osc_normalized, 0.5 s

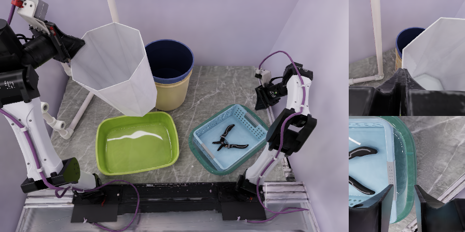R 355 -412 157, 28 38 -88, 57 -81 -17, 31. L 331 265 534, 84 -53 -8, -52 -84 15, 2. Camera -170 16 954, 51 -4 -86, -2 -100 3

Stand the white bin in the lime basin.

[0.000, 0.000, 0.000, 0.000, 0.000, 0.000, 0.31, -0.128, -0.059, -0.366, 0.109, 0.107, -0.026, 1.00]
